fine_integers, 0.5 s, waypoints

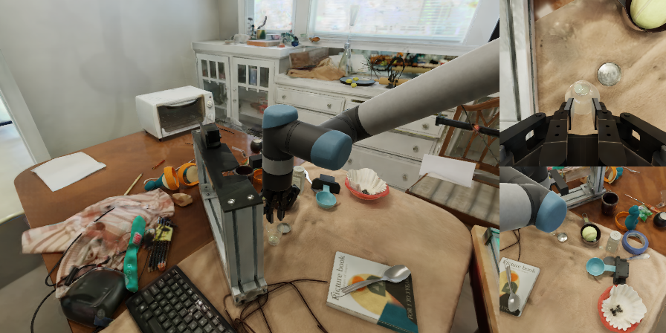R 645 166 100, 0 0 -100, -36 -93 0, 22. Camera 295 576 579, 63 -58 -51, -68 -73 -2
64460,16577,10023,30828,-5824,27,2240

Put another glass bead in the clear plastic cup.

70281,3556,11936,28062,-13545,371,2235
